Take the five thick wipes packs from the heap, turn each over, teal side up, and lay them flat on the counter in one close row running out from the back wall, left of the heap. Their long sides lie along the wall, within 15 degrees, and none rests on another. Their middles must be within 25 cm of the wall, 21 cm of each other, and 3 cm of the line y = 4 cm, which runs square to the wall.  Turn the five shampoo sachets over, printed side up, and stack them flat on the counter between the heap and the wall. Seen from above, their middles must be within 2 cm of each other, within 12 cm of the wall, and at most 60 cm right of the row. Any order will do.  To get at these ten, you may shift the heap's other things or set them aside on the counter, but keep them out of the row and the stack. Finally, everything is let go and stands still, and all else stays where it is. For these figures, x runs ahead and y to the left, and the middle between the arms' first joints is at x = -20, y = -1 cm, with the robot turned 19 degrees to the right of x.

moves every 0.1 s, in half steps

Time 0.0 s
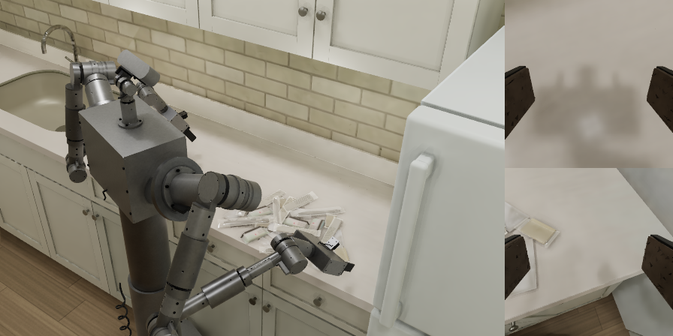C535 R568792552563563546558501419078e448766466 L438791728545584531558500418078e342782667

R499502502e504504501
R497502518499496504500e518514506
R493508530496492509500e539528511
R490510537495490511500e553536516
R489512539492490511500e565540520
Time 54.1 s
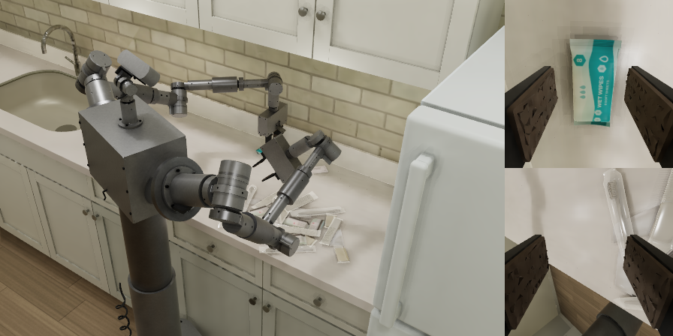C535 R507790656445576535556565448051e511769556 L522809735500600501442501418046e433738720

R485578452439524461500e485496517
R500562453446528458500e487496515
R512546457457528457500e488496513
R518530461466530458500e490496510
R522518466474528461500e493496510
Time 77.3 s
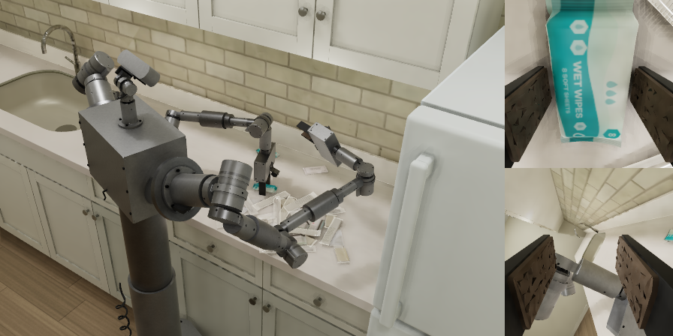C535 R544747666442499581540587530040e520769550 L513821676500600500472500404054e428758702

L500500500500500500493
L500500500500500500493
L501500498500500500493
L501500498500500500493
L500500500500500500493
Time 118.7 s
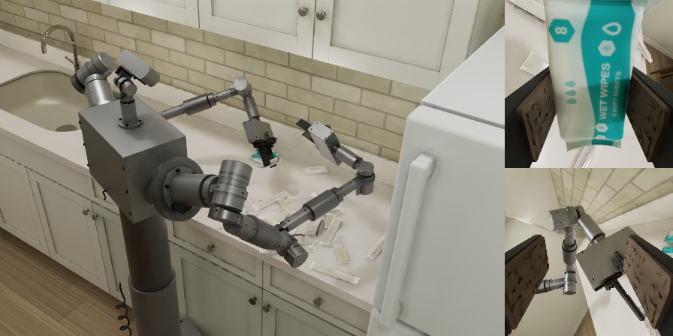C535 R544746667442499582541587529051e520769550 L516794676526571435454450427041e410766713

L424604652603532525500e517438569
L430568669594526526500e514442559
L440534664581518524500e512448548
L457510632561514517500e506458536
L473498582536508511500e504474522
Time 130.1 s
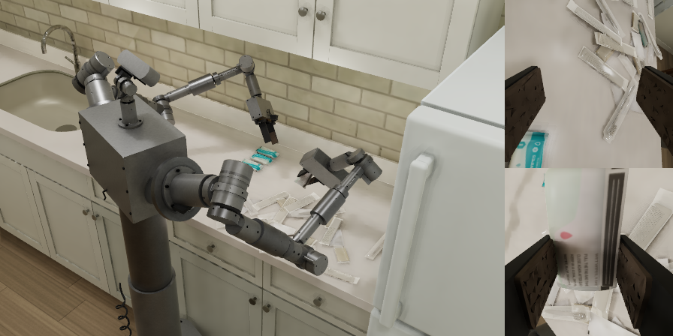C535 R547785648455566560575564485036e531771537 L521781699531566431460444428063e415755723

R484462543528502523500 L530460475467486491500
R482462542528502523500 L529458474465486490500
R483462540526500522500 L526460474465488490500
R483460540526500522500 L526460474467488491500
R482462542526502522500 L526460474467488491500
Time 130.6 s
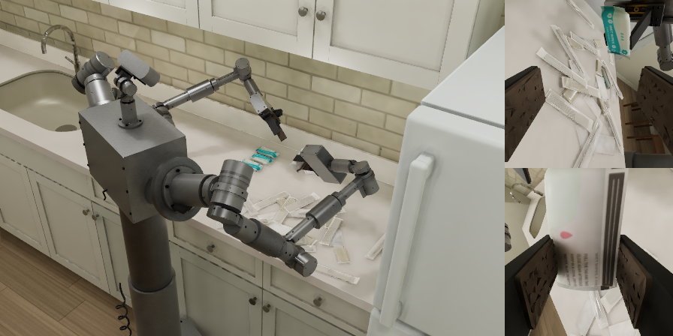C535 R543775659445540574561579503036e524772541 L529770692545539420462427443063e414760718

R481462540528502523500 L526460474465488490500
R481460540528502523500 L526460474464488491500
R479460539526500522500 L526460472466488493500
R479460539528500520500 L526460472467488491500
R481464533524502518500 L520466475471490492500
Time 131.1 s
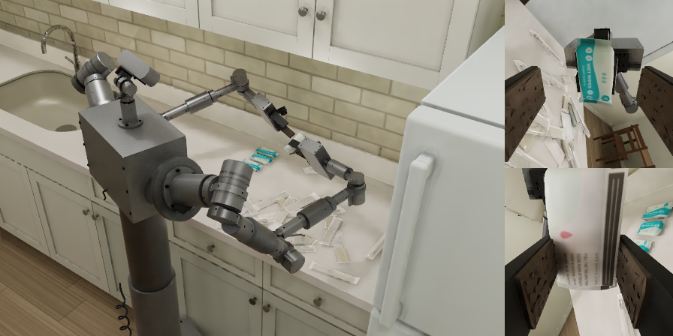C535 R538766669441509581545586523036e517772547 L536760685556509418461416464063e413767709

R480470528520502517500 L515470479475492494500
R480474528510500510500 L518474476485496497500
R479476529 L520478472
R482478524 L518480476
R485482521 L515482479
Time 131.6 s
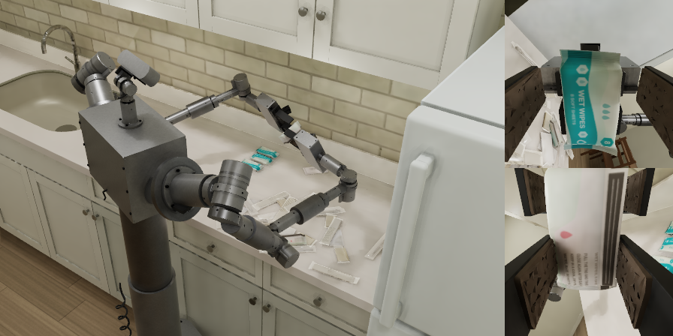C535 R533759676442500581540587529036e514771551 L540754680558500419460413471063e415769704

R492492511 L508490489500500500495
R498498503 L502498494500500500495
L500500500500500500493
L500500500500500500493
L500500500500500500493
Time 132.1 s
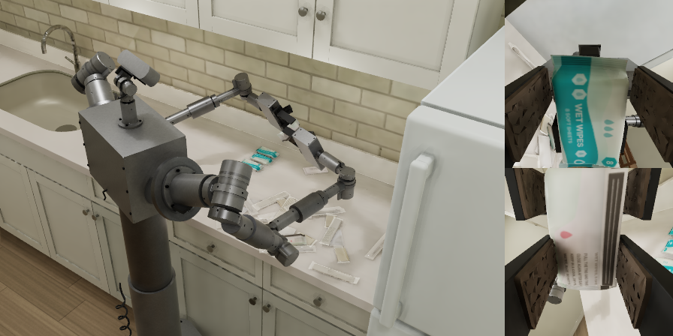C535 R532758677441500581540587529036e513771552 L541753679558500419460413471052e415769703

L500500500500500500493
L500500500500500500493
L500500500500500500493
L500500500500500500493
L500500500500500500493
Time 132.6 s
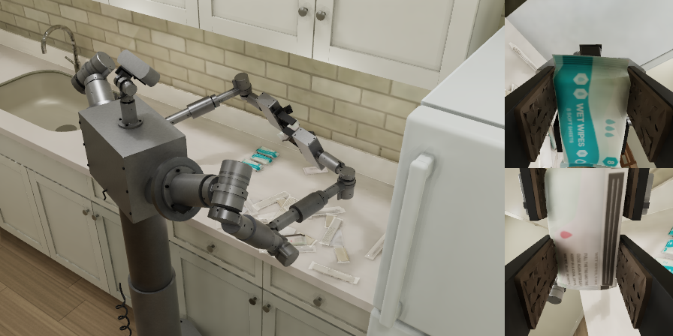C535 R532758677442500581540587529036e513771552 L541753679558501419460413471041e415769703

L500500500500500500493
L500500500500500500493
L500500500500500500495
L500500500500500500495
L500500500500500500506
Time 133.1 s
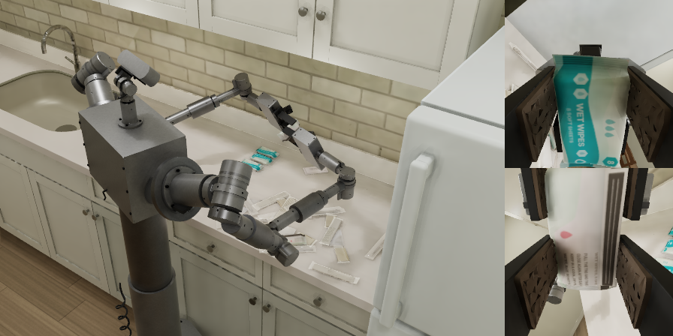C535 R532758677442500581540587529036e513771552 L541753679558501419460413471041e415769703

hold
hold
hold
R500498500500500500515
R500500500500500500515
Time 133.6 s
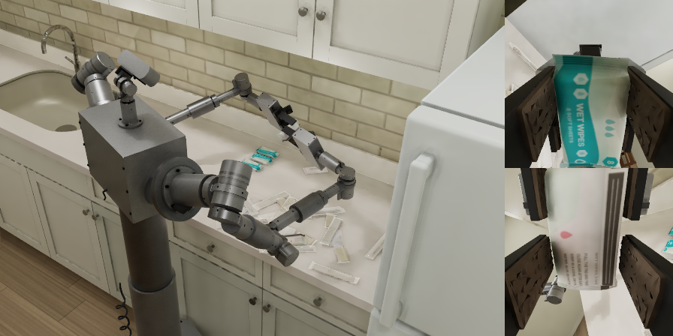C535 R532758677442500581540587529048e513771552 L541753679558501419460413471041e415769703

R500500500500500500505
hold
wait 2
R518482476
R535462451
R542456442500500500508
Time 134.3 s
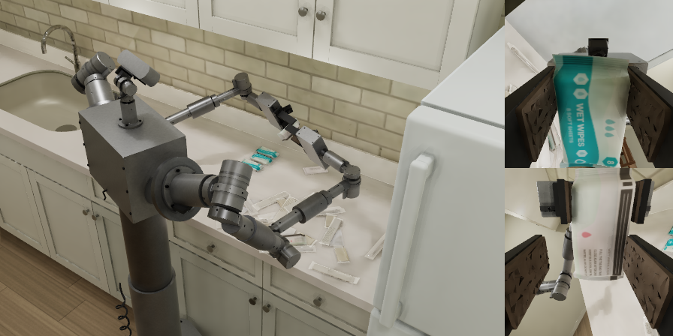C535 R536753671441500581540587529053e515771550 L541752678558500419460413471041e416769703

R544456443500500500508
R526476467
R507494490
hold
hold
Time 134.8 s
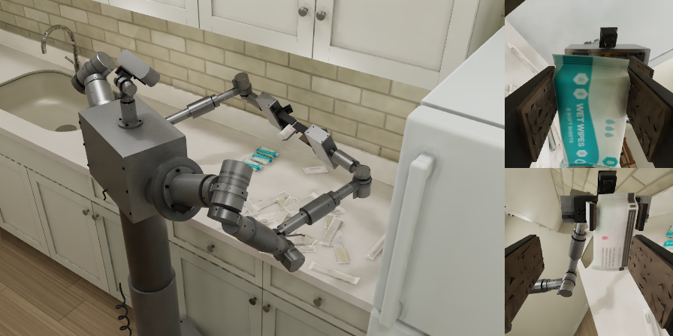C535 R542748665442500581540587529058e518771548 L541752678558500419460413471041e415769704

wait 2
L495510494507502500500e499500502
L485534477524510505500e499494512
L467568461546518508500e498488523
L448600460565526513500e498482533
L430628474580532519500e499476539
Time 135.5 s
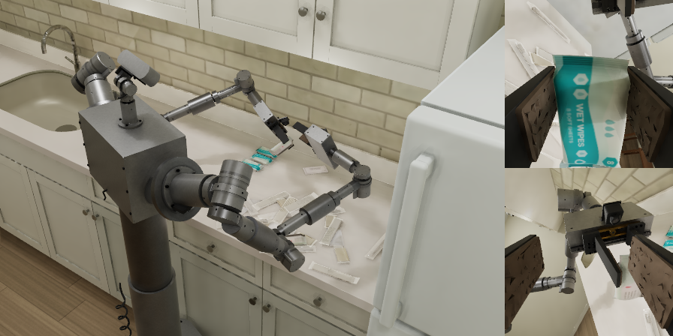C535 R542748665442500581540587529058e518771548 L532770670543537418459427446041e415766708

L416642506590534523500e501472543
L406642541594534524500e498470543
L401630572596532525500e497468542
L406608592590528526500e497470538
L416580602582524523500e498472533
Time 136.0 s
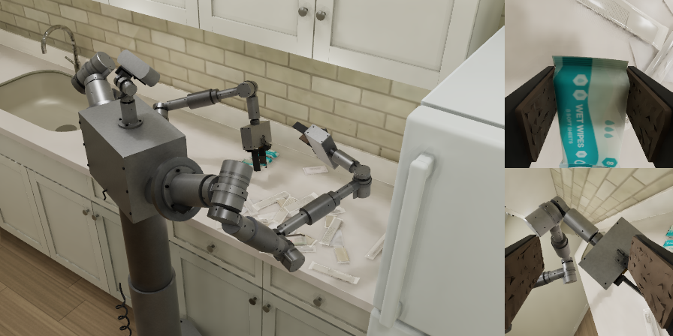C535 R542748665442500581540587529058e518771548 L507804686509595469449478417041e414759718

L431550596569520518500e497476528
L449528574549516514500e498482520
L470512548529508508500e499490512
L489502519513502502500e499496504
hold
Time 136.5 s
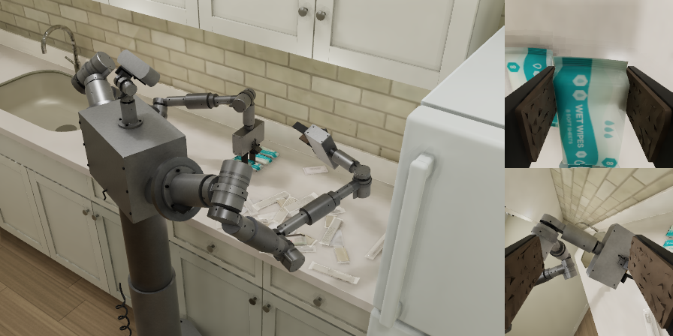C535 R542748665442500581540587529058e518771548 L498809699500600500443500418041e414756722

hold
hold
hold
L502524501e495506496
L502564501e487518491
L498572499e487520488
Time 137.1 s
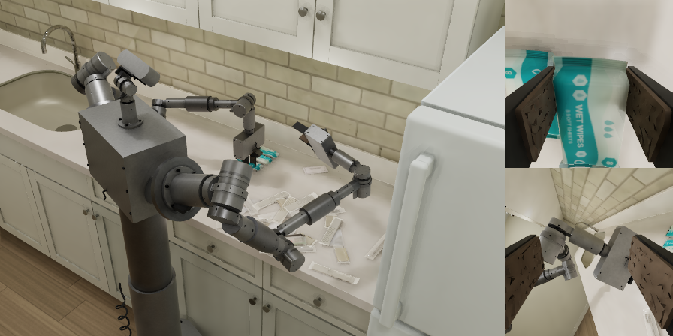C535 R542748665442500581540587529058e518771548 L499816701500600501443501418041e413757722

L497540498e492512494
L498510499
hold
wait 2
L500504500
L500508500
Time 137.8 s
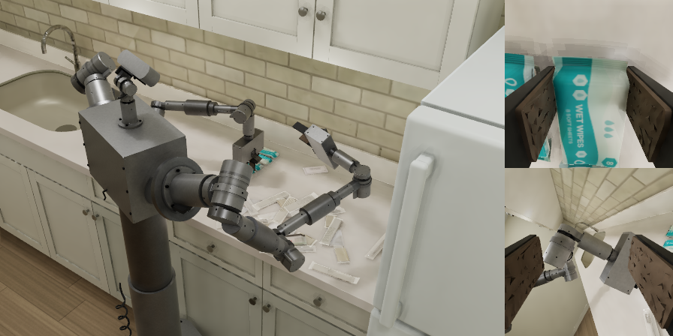C535 R541748665442500581540587529058e518771548 L498820700500600501443501418041e412758721

L500508500
L500506500
L500504500499500502514
L500502500499500502506
hold
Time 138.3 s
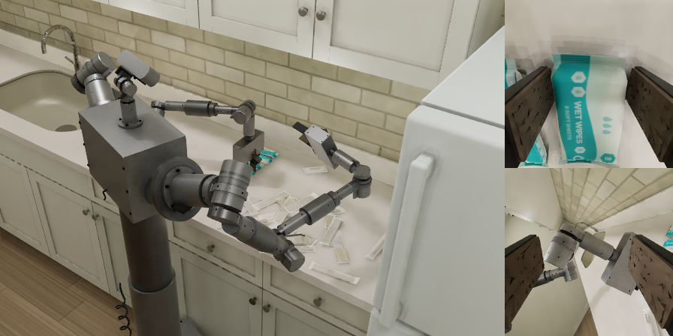C535 R541748665442500581540587529058e518771548 L498821700499600500443500418049e412758721

hold
hold
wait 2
L500480500
L500460500
L500448500
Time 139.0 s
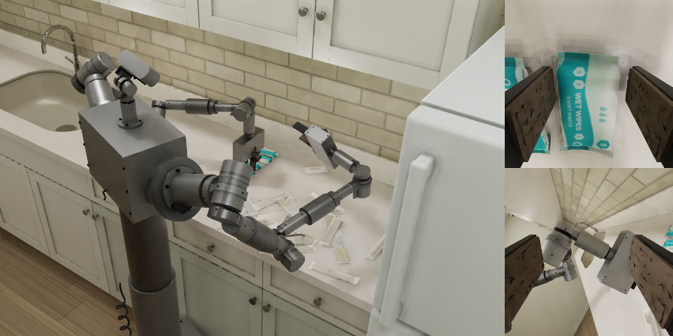C535 R541748665442500581540587529058e518771548 L498816699499600500443500418047e413757721

L500442500
L502464501
L502490501
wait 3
R498502499e498500499
R491510499494498501500e497502500
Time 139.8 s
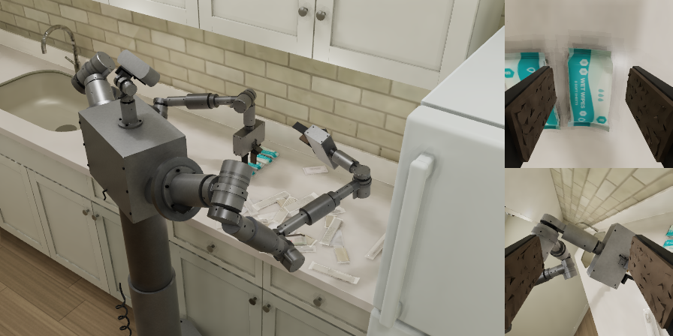C535 R541749665441500581540587528058e518772548 L499809699500600500442500418047e414755722

R478524499484496501500e496502499
R468536497477494501500e493502500
R460546493473494500500e493504500
R457556491466494500500e490504500
R455566487457494501500e490504500
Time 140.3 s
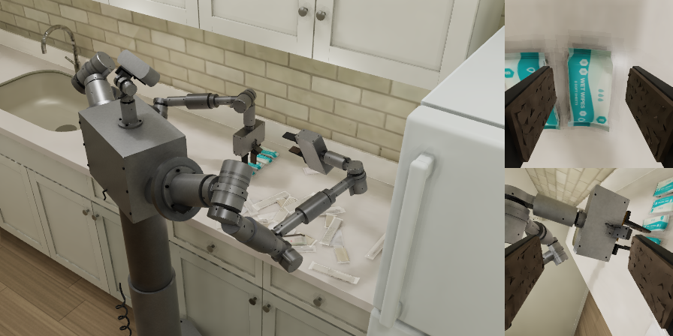C535 R532761663437520575537592507058e516772548 L499809699500600500442500418047e414755722

R454572482453498500500e488504499
R456578476450502498500e484506498
R461582469445504497500e484506498
R468582462442508498500e486506499
R474580457441514497500e484506498
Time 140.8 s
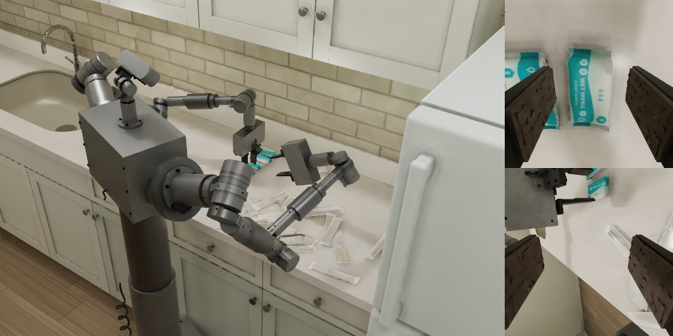C535 R521782655440555558536584459058e512774548 L499809699500600500442500418047e414755722

R484576451440520494500e481508499
R492572447441526489500e481506499
R498564444442530488500e482508497
R505556442445534487500e482506497
R512546439449540485500e482506497
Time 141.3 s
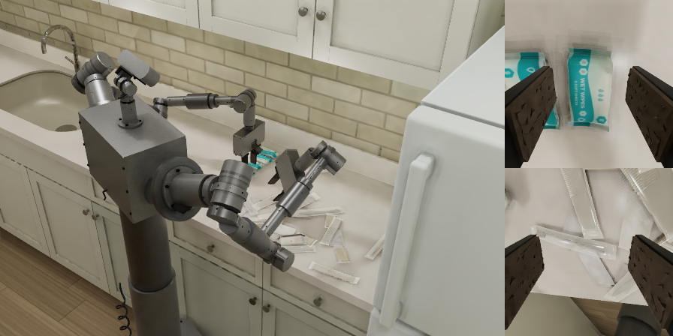C535 R521799640460585534523545414058e508775547 L499809699500600500442500418047e414755722

R513536441455542484500e481508496
R515526442460542483500e482506497
R519518442464544481500e484506498
R519512447467544481500e487504498
R518506451471542482500e488504499
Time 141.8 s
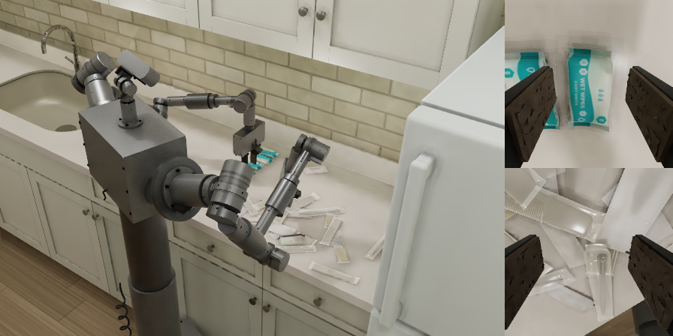C535 R525804625484598512487510401058e504777547 L499809699500600500442500418047e414755722

R517500456477538484500e487504498
R514496461482536484500e487504498
R512496467486530485500e490504497
R509496474491524489500e492504497
R506496482493518493500e494502498
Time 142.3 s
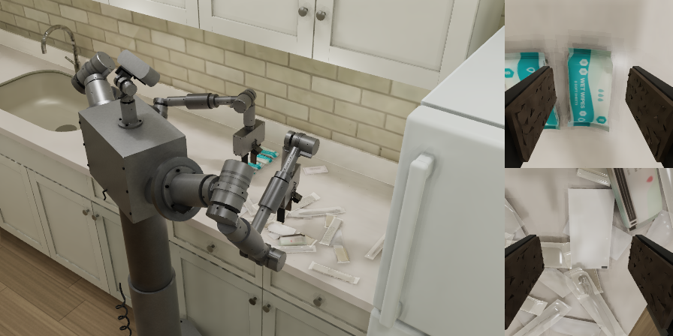C535 R528803617498600501461500408058e501777546 L499809699500600500442500418047e414755722

R503498490496510495500e497500500
R501500496e498500499
hold
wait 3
R499528502500502500500e491506491
R494580505500506500500e473516473
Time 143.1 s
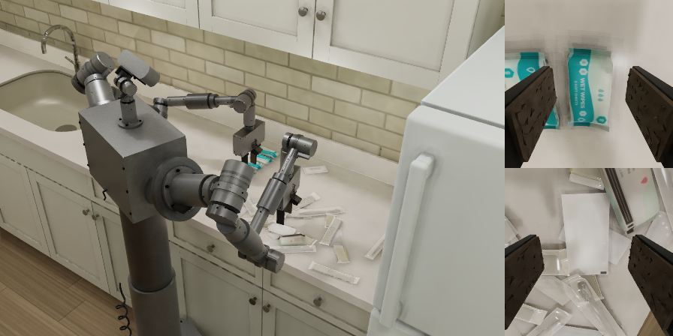C535 R528808616500600500457500410058e500778545 L499809699500600500442500418047e414755722

R489594505499506502500e468518469
R491550499e482508484
R498512499
R500500500
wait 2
R500502503
R503504507
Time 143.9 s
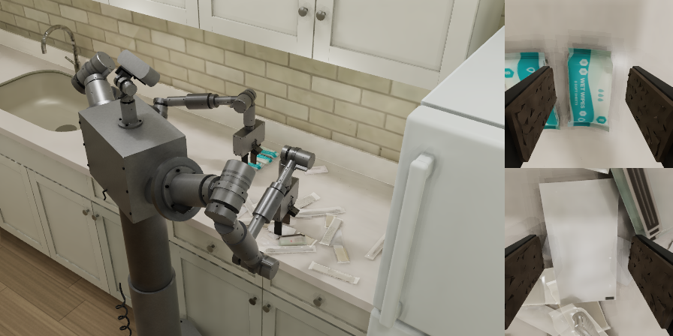C535 R527817616499600499455499411058e496780542 L499809699500600500442500418047e414755722

R504502505
R502504501
R500508500
R500506500e511502491
R500506500e514502491
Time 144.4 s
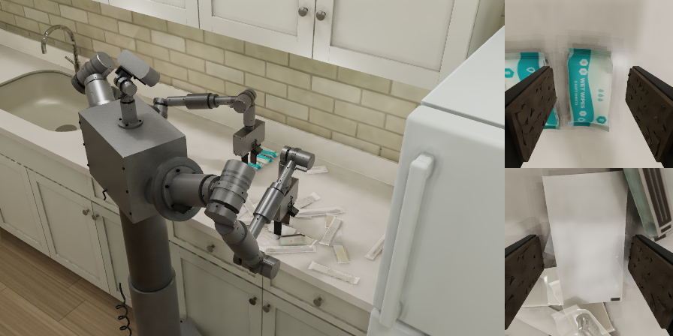C535 R527819617499600499455499411058e497780541 L499809699500600500442500418047e414755722

R500508500
R500508500
R500506500
R500506500
R500508500
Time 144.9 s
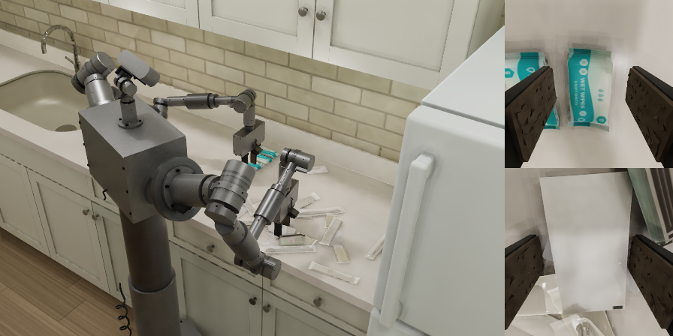C535 R527820617499600499455499411058e498780541 L499809699500600500442500418047e414755722

R500510500
R500500500
R500500500
R498502499
R500498500
R500496500
R500496500
hold
R500500500500500500495
R500500500500500500495
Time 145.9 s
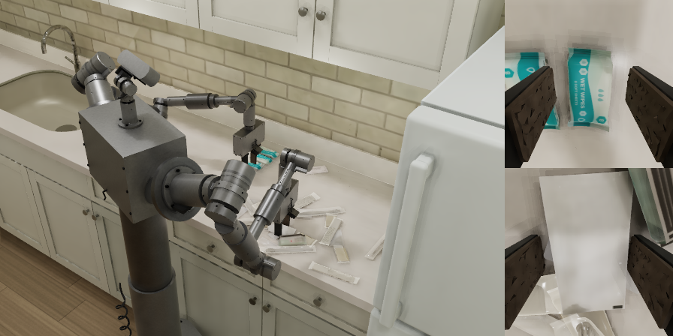C535 R527820617499600500455499411056e497780540 L499809699500600500442500418047e414755722

R500500500500500500493
R500500500500500500493
R500500500500500500493
R500500500500500500493
R500500500500500500493
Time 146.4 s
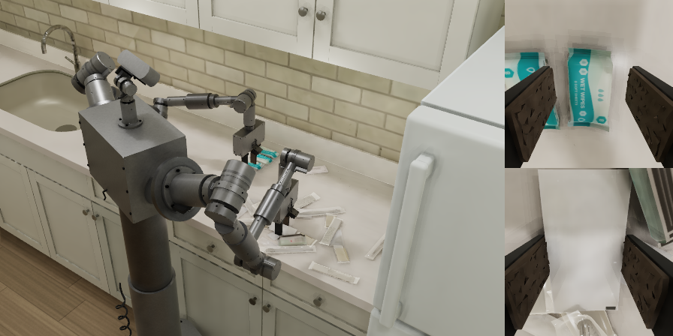C535 R527820617499600500455499411046e498780540 L499809699500600500442500418047e414755722

R500500500500500500493
R500500500500500500495
R500500500500500500495
R500500500500500500506
hold
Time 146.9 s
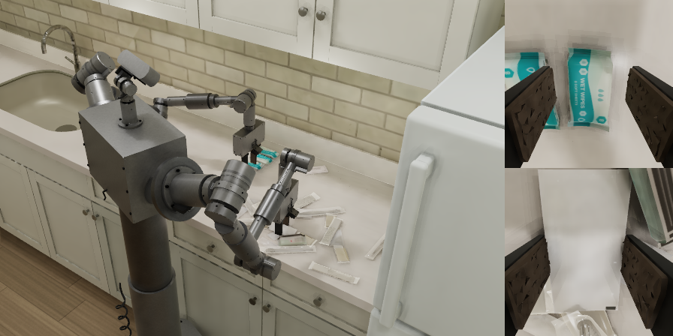C535 R527820617499600500455499411046e498780541 L499809699500600500442500418047e414755722

hold
hold
R504496505 L500500500500500500524
R508492513 L500500500500500500524
R506482509 L500500500500500500509
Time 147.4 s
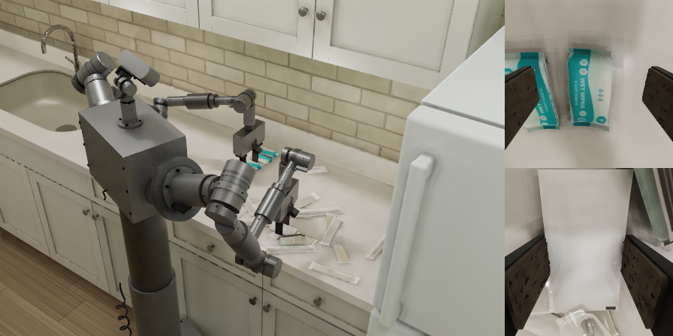C535 R528819618499600499455499411046e498780542 L499809699500600500442500418071e414755722

R502474501
R500482500
R502482501
R500476500
R500472500
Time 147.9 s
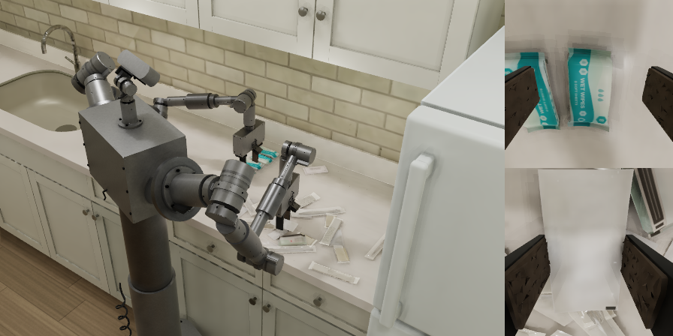C535 R528814618499600499455499410046e500779543 L499809699500600500442500418071e414755722

R500474500
R507476507508494499500e516500495 L508492496494496495500
R513480512514490498500e516504485 L514484491486492492500
R523474516522484496500 L522476486475488490500
R525468523531480495500 L528470481469484488500
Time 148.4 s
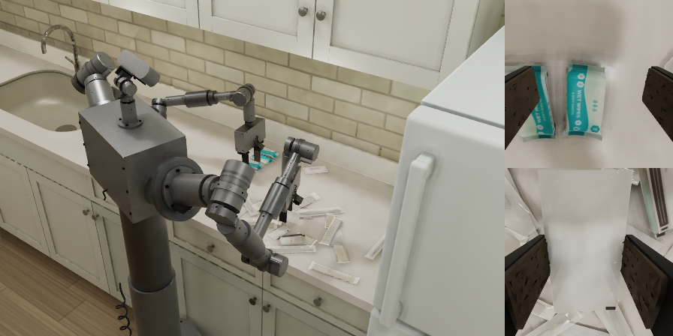C535 R531806622500599513465512407046e503779541 L502806697506599488448493415071e412757722

R528466523531480495500 L531468481468482487500
R528464523531480495500 L531468481469482485500
R528464526532480496500 L530468480469482485500
R527466524532478496500 L530468480466484485500
R527466524531478495500 L530468480466484485500
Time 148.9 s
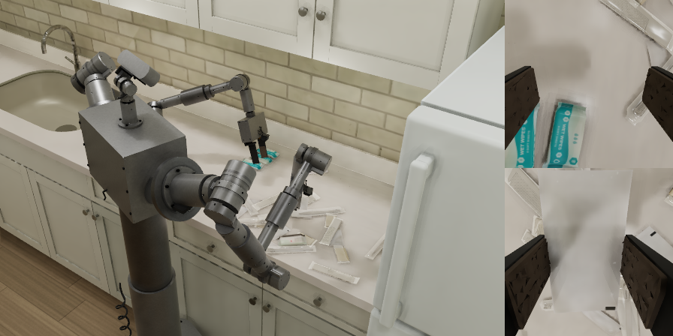C535 R538797629499591541484540410046e505782533 L511797692523589462460473413071e408761721

R527464524531480495500 L531466478468482487500
R527462524532480496500 L531468478468482487500
R525464523532480496500 L531468478469484485500
R524466525531480495500 L528468478468484487500
R523464526531478495500 L530466480468482487500
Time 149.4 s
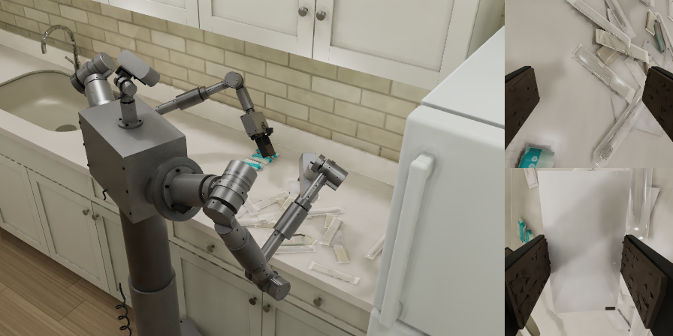C535 R545787636492575565504566425046e506783528 L519788686541571443468452418071e404767716

R524464528532478496500 L530466480468482487500
R526462526531480498500 L528468478466484485500
R523464526530480497500 L529468477466484485500
R522462528531480495500 L529468477468482487500
R522462528532480496500 L529466477468482487500
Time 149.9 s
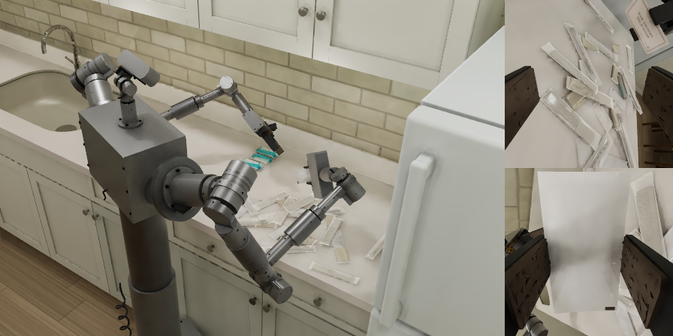C535 R551778643480554581520584449045e509782527 L527779681559545433473433431071e400774707

R520462530532478496500 L526466477468482487500
R518462530531478498500 L526468477468484487500
R518460530531478498500 L526468477468484487500
R517460532532480496500 L528466476468482487500
R514458535532480496500 L526468474466482485500
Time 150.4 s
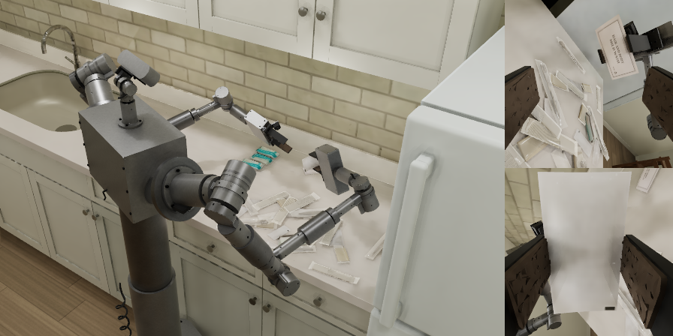C535 R555768651464530588531593481045e516778533 L534770674574516435473419449071e397781692

R510460534531478495500 L526466474467484484500
R507458535531478495500 L525468476468484487500
R501460536531478498500 L524466473468482487500
R497458535531478498500 L524466473468482487500
R492462529527482497500 L520470475472486487500e490506453
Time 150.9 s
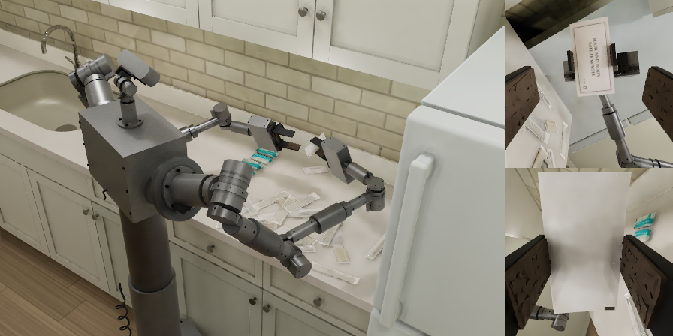C535 R556759660448506585535593515045e524771543 L541760667584488446467411469071e395784674

R490468525524484498500 L515476479475488490500e487504471
R484474525514490498500 L516480477486494495500
R481476530 L518480471
R481478526 L517478473
R485482521 L514482478e499498529
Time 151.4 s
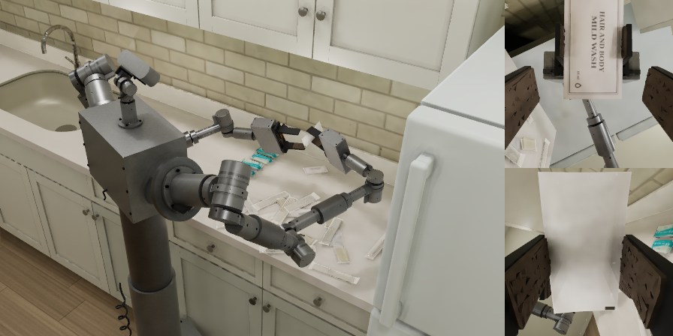C535 R553752666443500582535590525045e526767549 L545755661585481451465409476071e395784670

R492490511 L508490489500500500495e494500533
R498498503 L501500498500500500495
L499500502500500500493
L500500500500500500493
L500500500500500500493
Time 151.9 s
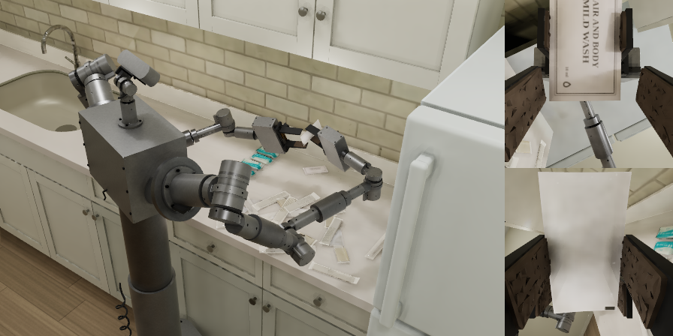C535 R552751667443500582535590525045e525767550 L546754660585480451465410476061e395784673

L500500500500500500493
L500500500500500500493
L500500500500500500493
L500500500500500500493
L500500500500500500493
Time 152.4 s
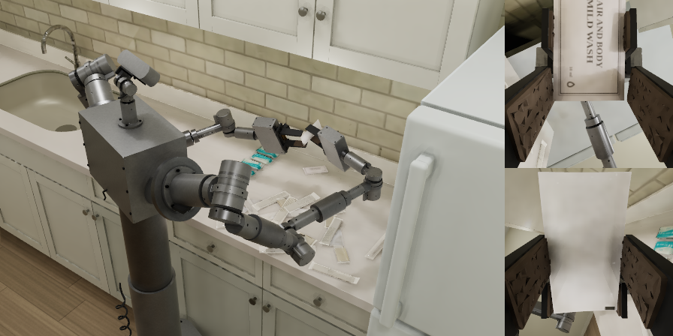C535 R552751667443500582535591525046e525767550 L546754660585480451465409476048e395784673

L500500500500500500493
L500500500500500500493
L500500500500500500493
L500500500500500500495
L500500500500500500495
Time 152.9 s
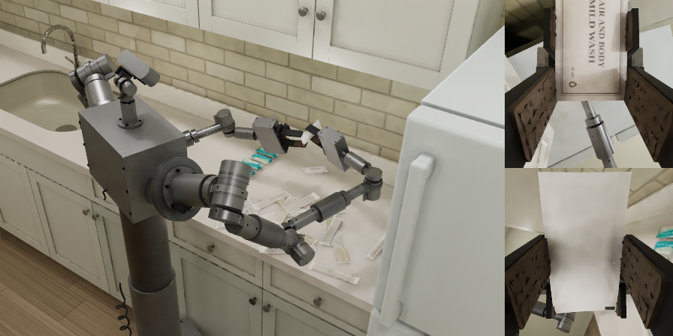C535 R552751667443499582534591525046e525767550 L546754660585481451465409476045e395784673

L500500500500500500506
hold
hold
hold
R500498500500500500514
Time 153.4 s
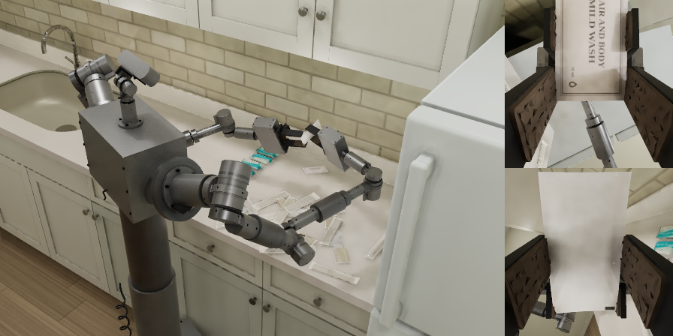C535 R552751667443500582535590525050e525767550 L546754660585481451465409476045e395784673

R500500500500500500513
R500500500499500502505
hold
hold
hold
R517480473
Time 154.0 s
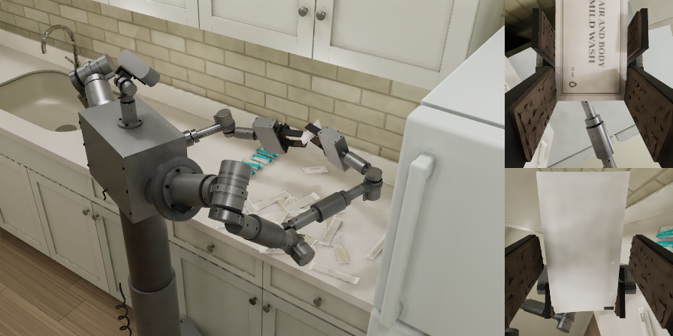C535 R552751666442500582534591524059e526767549 L546754660585480451465409476045e395784673

R537458445
R547448435
R548452434
R547452435500500500495
R547450435500500500495
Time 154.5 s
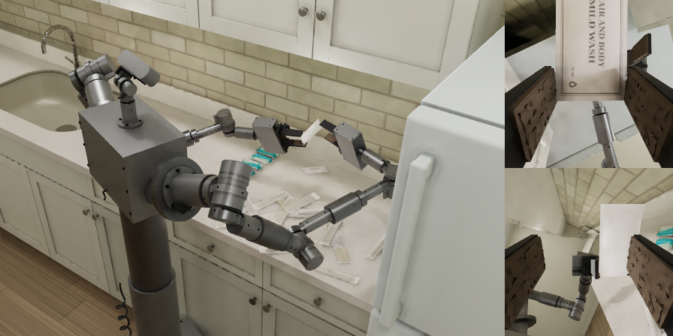C535 R563738650442500582534591524056e532766545 L546754660585480451465409476045e395784673

R527472463501500498494
R507492490
R500500500
hold
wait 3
L504506491503502502500e503498502
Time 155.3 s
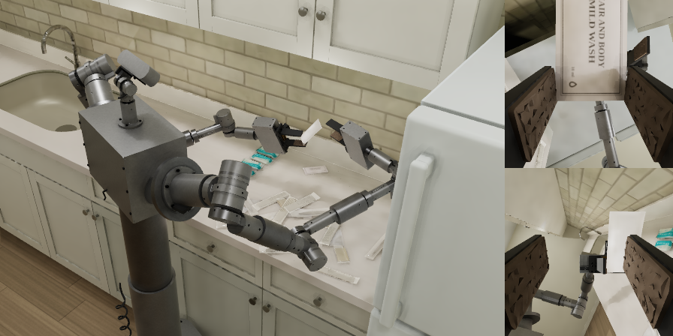C535 R566735647443499582535590525051e535765543 L546754660585481451465409476045e396784674

L512522467513510507500e515494516
L518546441528520513500e531488535
L520574425539528521500e548478550
L521600434550528529500e560470561
L522622459561526535500e570458568
